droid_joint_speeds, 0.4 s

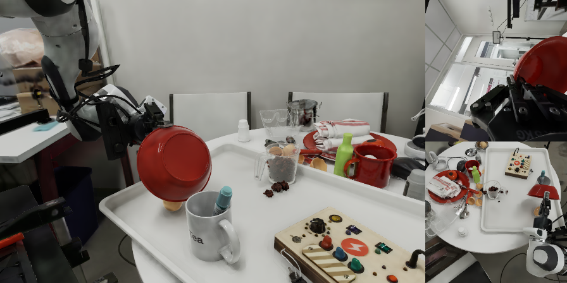R joints 40 79 4 -68 -56 49 63, 445 135 193, -12 -96 27, -7 -26 -96, 4. Camera 159 -364 396, 58 72 -39, 76 -65 -6

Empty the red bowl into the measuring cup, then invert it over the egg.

[0.01, 0.25, -0.01, 0.27, -0.02, 0.00, -0.03, 1.00]
